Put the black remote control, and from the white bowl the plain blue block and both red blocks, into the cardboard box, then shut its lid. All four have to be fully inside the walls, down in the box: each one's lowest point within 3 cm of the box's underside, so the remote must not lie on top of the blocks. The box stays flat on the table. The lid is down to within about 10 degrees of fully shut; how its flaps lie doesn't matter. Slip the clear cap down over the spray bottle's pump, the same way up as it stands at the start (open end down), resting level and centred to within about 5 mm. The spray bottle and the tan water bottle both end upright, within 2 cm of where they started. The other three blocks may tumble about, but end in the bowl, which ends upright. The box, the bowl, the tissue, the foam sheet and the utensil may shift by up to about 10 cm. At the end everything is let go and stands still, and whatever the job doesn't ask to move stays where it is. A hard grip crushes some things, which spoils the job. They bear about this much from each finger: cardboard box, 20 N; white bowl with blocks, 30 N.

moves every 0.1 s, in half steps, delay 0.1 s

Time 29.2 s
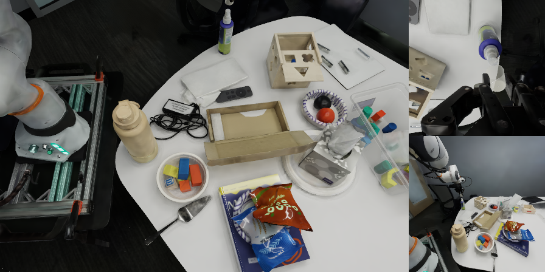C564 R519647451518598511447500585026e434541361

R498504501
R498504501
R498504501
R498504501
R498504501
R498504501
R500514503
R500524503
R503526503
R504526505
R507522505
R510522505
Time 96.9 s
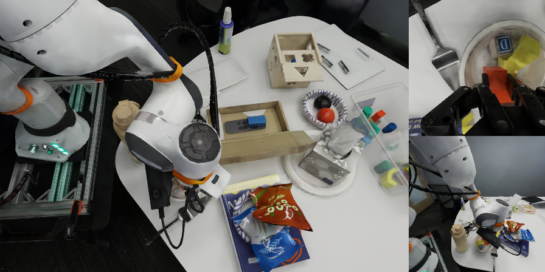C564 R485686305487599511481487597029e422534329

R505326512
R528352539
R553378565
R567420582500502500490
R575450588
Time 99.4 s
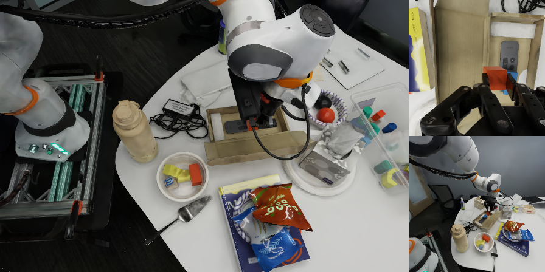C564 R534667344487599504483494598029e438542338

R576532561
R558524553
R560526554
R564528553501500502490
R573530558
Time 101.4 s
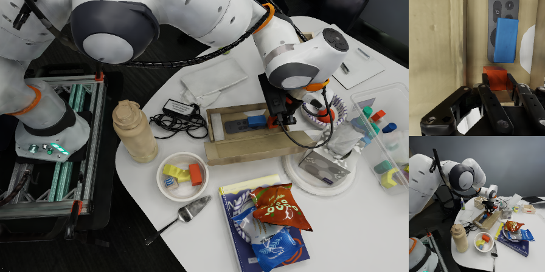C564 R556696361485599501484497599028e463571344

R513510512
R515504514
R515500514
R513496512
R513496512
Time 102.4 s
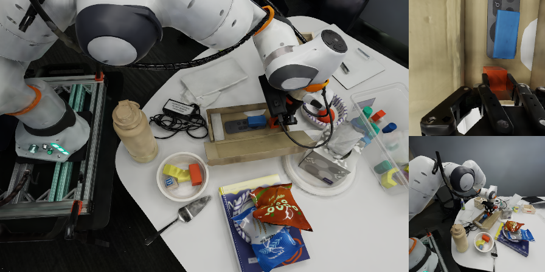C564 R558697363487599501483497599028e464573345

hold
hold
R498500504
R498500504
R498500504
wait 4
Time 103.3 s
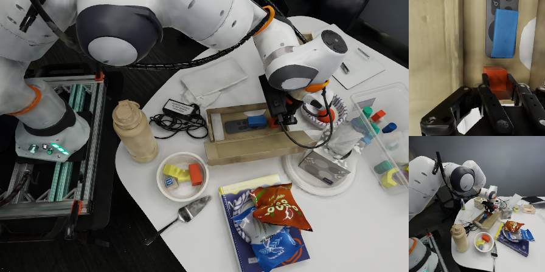C564 R558697363487599502484496599028e464573345

R498500501500500500514
R498500501500500500512
R500500500500500500512
R499500498500500500505
hold
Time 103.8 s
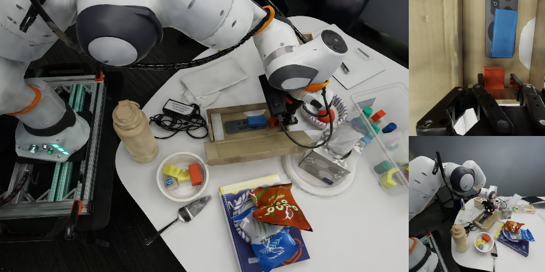C564 R558697363487599502484496599040e463572345

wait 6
R499464498
R499428498
R481390487
R461362476
R429376460500496503528
R405404450498494501528
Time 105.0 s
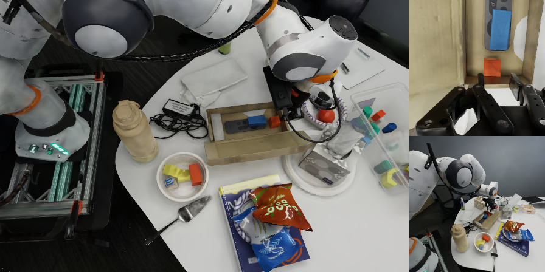C564 R559682361490599502485496599043e459565344

R388432443498492501525
R404460458500494503516
R407466459502492499507
R408468457500492497500
R403464451502492496500
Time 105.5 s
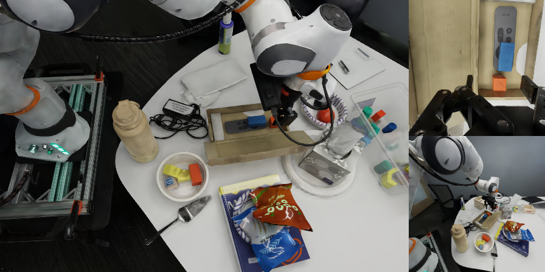C564 R548675353490599502484497599069e449552341

R418466462500492497500
R415462459500492497500
R412460459500492494500
R406458454500492494500
R421464463499492496500
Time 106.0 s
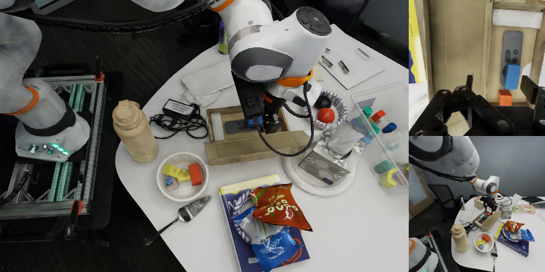C564 R535670344492600501482497598069e438543339

R417464461499492496500
R415462459500492494500
R407462453500492494500
R424466460500492494500
R420468458499492496500
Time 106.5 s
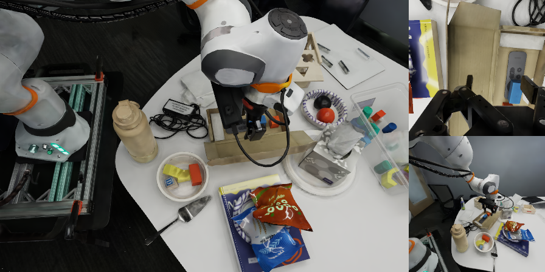C564 R523665336494600501480498598069e427535339

R417472455499492496500
R408474447499492493500
R425478459500492494500
R421484457499492493500
R417492455499492493500
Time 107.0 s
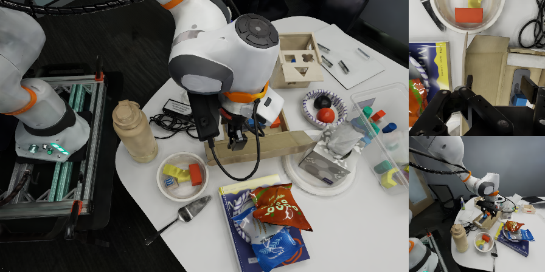C564 R513662329495600501478498597069e417531340

R409498449499492493500
R424498460499492496500
R424502460499492496500
R424510460499492493500
R417518455499492493500
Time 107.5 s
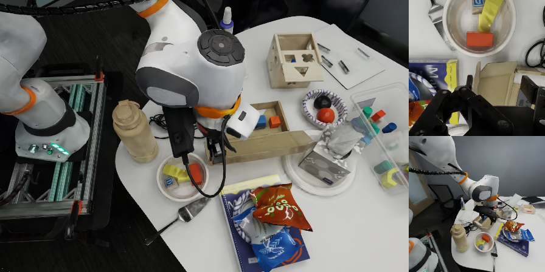C564 R500664320498600500475499597069e409528340

R430512465500494494500
R443530473500494494500
R453548479500494494500
R459564483499492496500
R467556486500494497500
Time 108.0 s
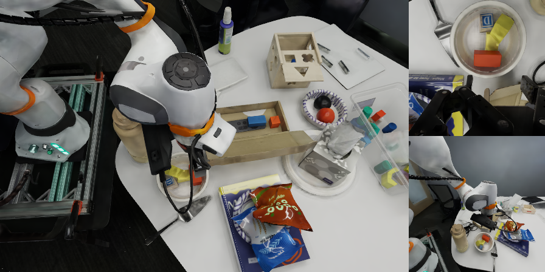C564 R490671314501600500474500597069e407528340

R481556490500494500500
R491552492
R495548494500494500500
R495544494500494500500
R496538493500494500500
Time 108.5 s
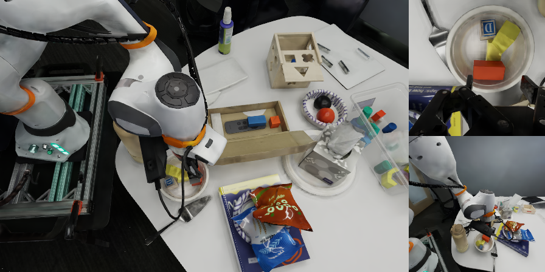C564 R488679314501600500474500597069e412529337

R496532493499494498500
R496526493499494498500
R496524493497494500500
R496522493498494501500
R496522493498494501500
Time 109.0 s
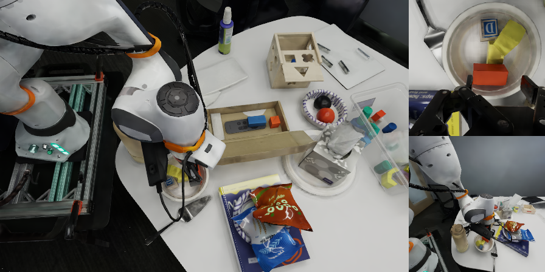C564 R488685314501600501474500597069e417531335

R498516491497494500500
R498510491497494500500
R498506491497494500500
R499502493497494500500
R499502493497494500500
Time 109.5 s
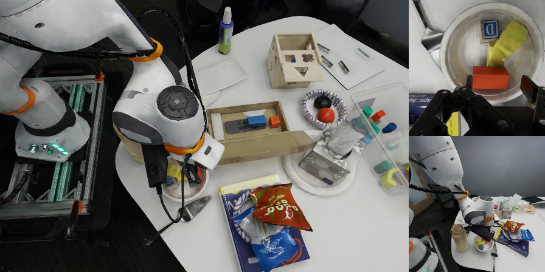C564 R488687314501600501475499597069e419532334

R499502493497494500500
R498502494
hold
hold
hold
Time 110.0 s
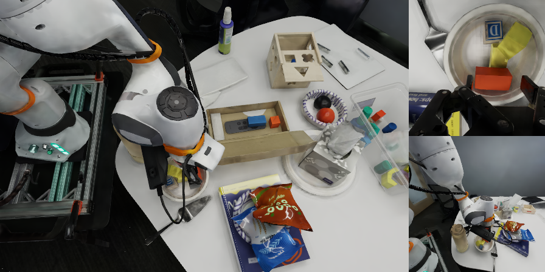C564 R488687313501600500473501596069e419532334

hold
hold
R501516502
R503528500498500501500
R502534499
R503536500
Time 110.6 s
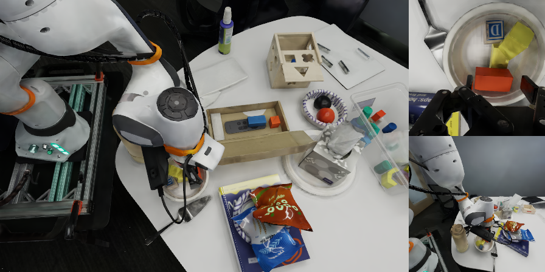C564 R488690313501600499471501596069e421533334

R506534500
R507528499
R510524499
R510522499
R513516500
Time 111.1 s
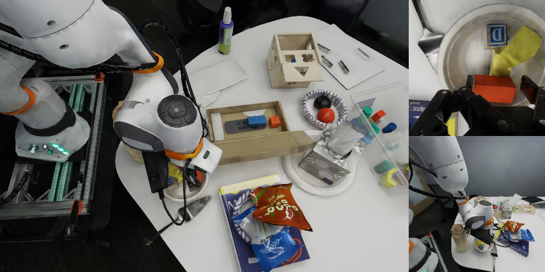C564 R487694313501600499470501595069e426535332

R510514499497506500500
R508514501497506500500
R507510502498506501500
R507508502500506500500
R508504501500506500500
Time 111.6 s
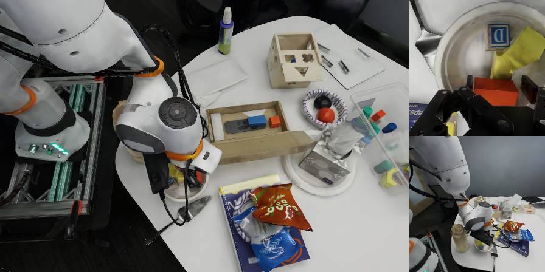C564 R487697313500600498469502595069e428537332

R510502499500506500500
R510500499500506500500
R510500499500506500500
R508500501500506500500
R504502502
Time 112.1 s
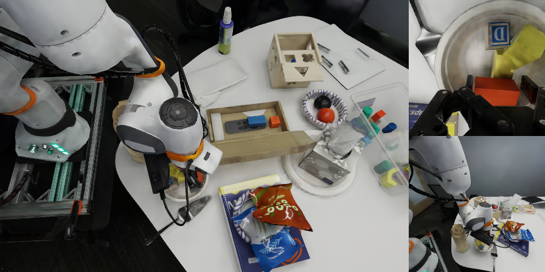C564 R487697312501600498470502595069e429537331

hold
hold
hold
hold
hold
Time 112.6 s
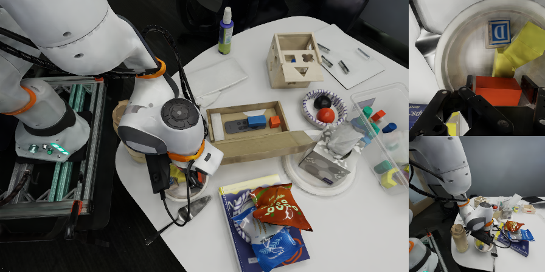C564 R488698312501600498472502596069e429537331

R500498503500500500460
R500498503500500500460
R500498503500500500460
R498498501500500500460
R498498501500500500460
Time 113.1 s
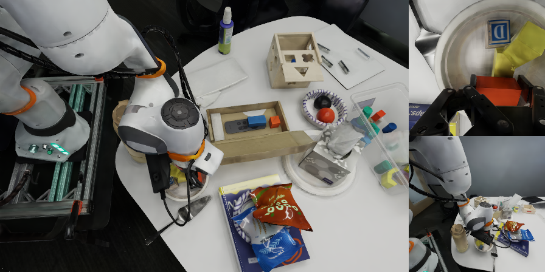C564 R488698313501600498472502596060e429537331

R498498501500500500460
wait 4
R496480501
R494464502
R494428502
R493396501
R492364499
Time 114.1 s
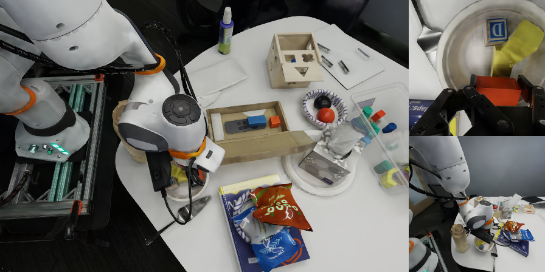C564 R489692313500600498471502596060e423534334

R489342499
R492334509
R497336521
R511370543505502496490
R526404562506502498490
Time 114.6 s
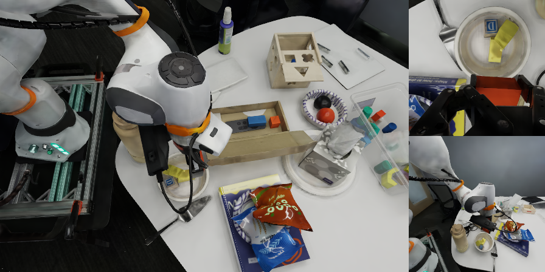C564 R490667314500600496473504596060e404527340

R538432572506504498490
R531464555506504500490
R538490557507504499490
R542508561507506499490
R552518574507508499490
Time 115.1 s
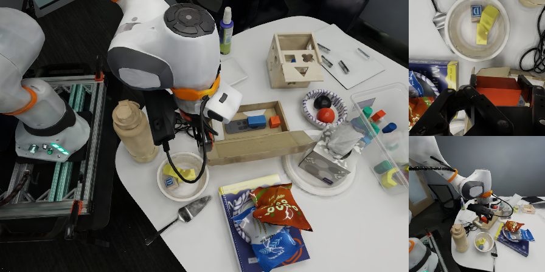C564 R496656325502600496474504596060e397526345

R547520558507506499490
R551534556507506499490
R554548554507506496490
R562560560507506496490
R552552548506506498490
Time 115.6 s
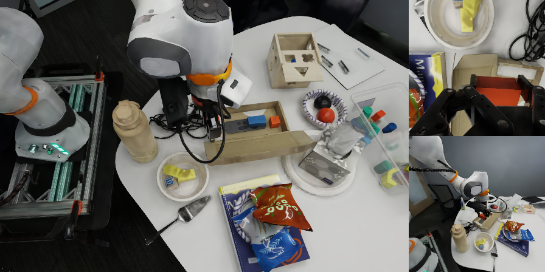C564 R503661336503600497477503597060e404528345

R553554549506506498490
R557556551505506496490
R561560556505506496490
R551550544
R553554544
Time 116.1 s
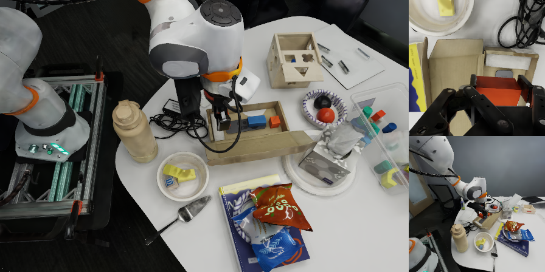C564 R509669347503600499480501598060e416530344

R557556546502504496490
R562562554502504496490
R552552545502504496490
R547566539
R544576530503504497490
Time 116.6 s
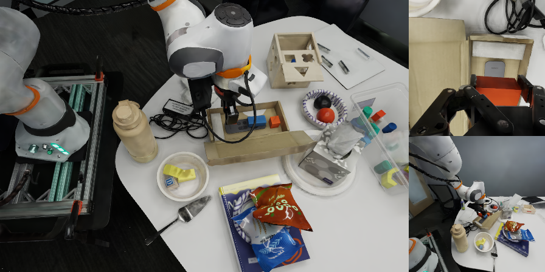C564 R516678356504600500482501598060e427535344

R542584527
R537574518
R531570508
R524564498
R520558493
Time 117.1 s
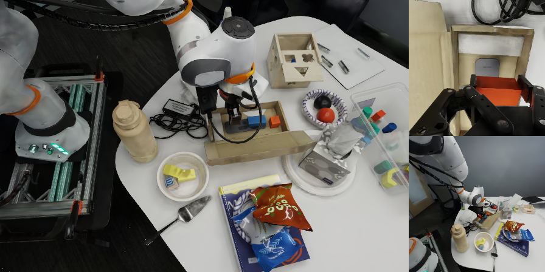C564 R519690361504600501483500599060e437541344

R519552492
R518544493
R518536493
R516532494
R515530493
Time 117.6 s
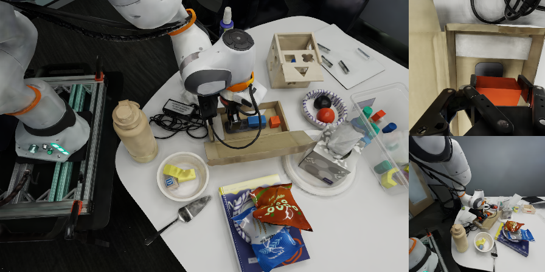C564 R520696361504600501483500599060e442545344

R515530493
R513530491
R513526491
R513520491
R513514491
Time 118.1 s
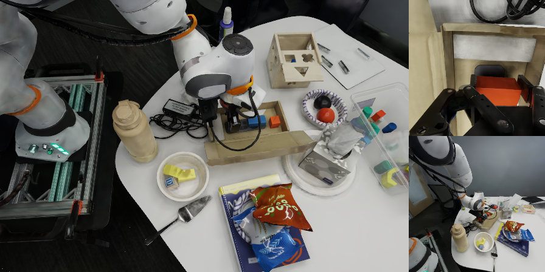C564 R520699361504600501483500599060e444547345

R513510491
R513510491
R512510492
R506508495
R503504497
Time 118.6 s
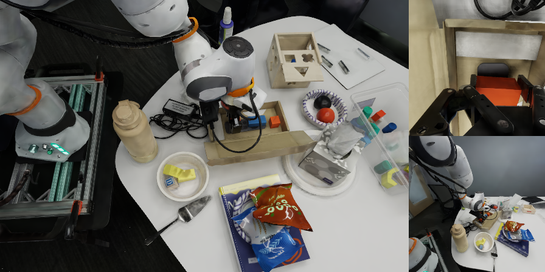C564 R521701360505600501484500599060e445548345

hold
hold
hold
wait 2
R499498498500500500514
R499498498500500500510
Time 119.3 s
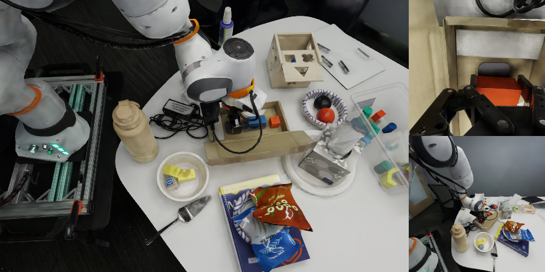C564 R522701360505600501484500599060e446548345

R499498498500500500510
hold
hold
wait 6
R498462501
R498426501
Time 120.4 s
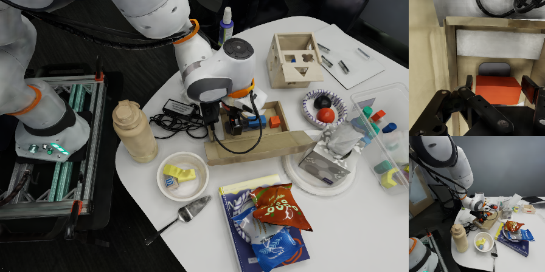C564 R522701360506600501484500599070e444547344

R498386491500490500500
R493362482500480503500
R490378469501466504500
R488404458500456506500
R485436452501450507500
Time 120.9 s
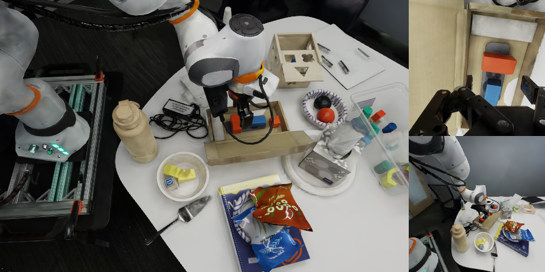C564 R526680356508600500470503595070e435540343

R487454454502448509500
R492462457502446509500
R499460459502446509500
R506456461501446507500
R510452462502444506500
